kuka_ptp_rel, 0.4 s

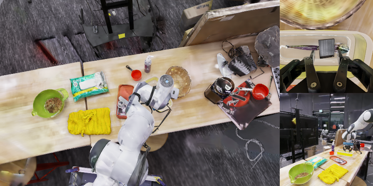R joints -15 24 -8 -111 6 136 30, 574 -241 41, 0 0 -100, -86 -51 0, 51. Camera 244 -139 1216, 29 3 -96, 9 -100 0

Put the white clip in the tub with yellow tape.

PTP_REL {A1 1.71, A2 -7.91, A3 -0.01, A4 -0.01, A5 -2.00, A6 -7.84, A7 1.93}
GRIP(51.1)
